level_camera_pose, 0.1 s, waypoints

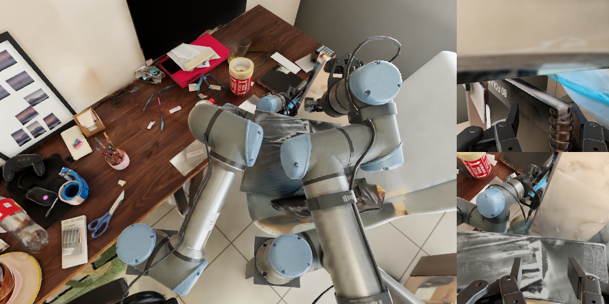R 279 617 457, 5 88 47, 100 -2 -8, 49. L 319 1022 823, 52 59 61, -38 81 -45, 52. Camera 1032, 1 89 46, 100 -2 0
R570654364505588547600498492049 L580756456552559561462581455052

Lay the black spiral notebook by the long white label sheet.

R570654364505588547600499493050 L580755456553558562463581455012
